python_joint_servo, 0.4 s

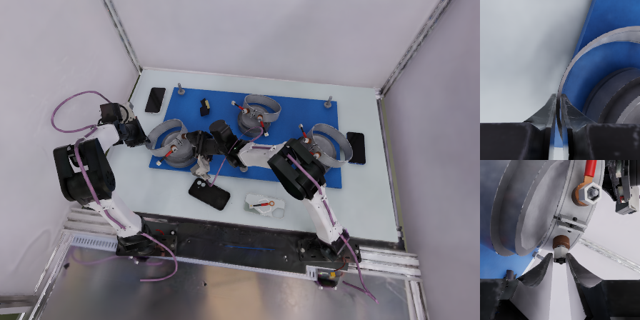R joints 47 128 82 20 -27 -117, 375 187 112, 20 89 -40, -17 43 89, 16. L joints 16 103 63 -18 16 -6, 397 375 55, 57 -12 -81, 23 -93 30, 5. Camera -149 -25 937, 47 3 -88, 3 -100 -1
right.servo_j([0.825, 2.228, 1.429, 0.342, -0.463, -2.042])
right.gripper.move(0.016)
left.servo_j([0.284, 1.805, 1.096, -0.314, 0.271, -0.109])
left.gripper.move(0.005)

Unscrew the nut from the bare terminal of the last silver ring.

right.servo_j([0.827, 2.214, 1.423, 0.323, -0.456, -2.032])
right.gripper.move(0.000)
left.servo_j([0.276, 1.802, 1.093, -0.314, 0.270, -0.115])
left.gripper.move(0.000)
